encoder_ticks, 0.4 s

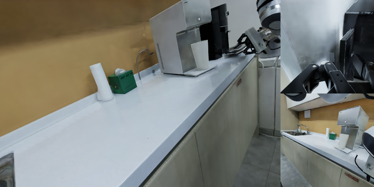R joints -35 49 -30 -90 117 130 -33, 515 -645 40, 85 -26 -46, 44 -13 89, 36. Camera 205 457 254, 75 -58 -32, -66 -70 -27
1655,2608,1704,1021,3375,3529,1672,36

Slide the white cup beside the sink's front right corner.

1654,2571,1700,973,3368,3514,1661,36
